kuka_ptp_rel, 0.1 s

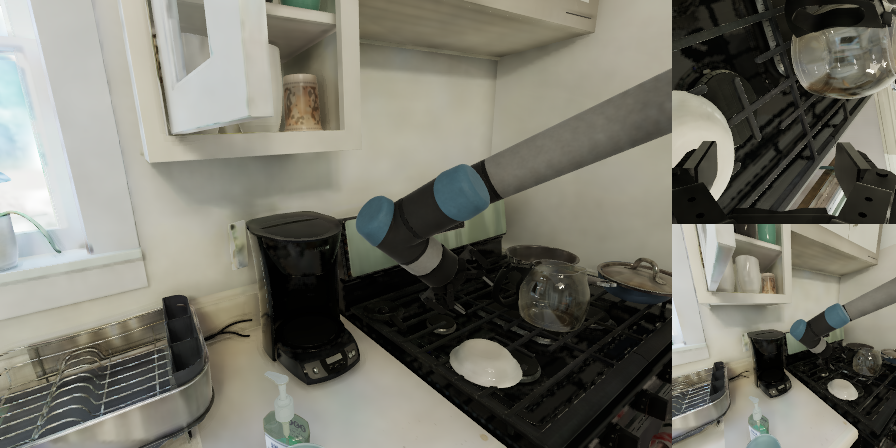R joints -156 -73 100 -85 -131 57, 430 162 182, -10 -76 -64, -31 -59 75, 68. Camera 43 691 485, 84 -48 -24, -50 -86 -4

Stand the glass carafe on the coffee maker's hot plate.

PTP_REL {A1 -1.72, A2 0.73, A3 -1.56, A4 1.28, A5 0.62, A6 4.72}
GRIP(67.7)
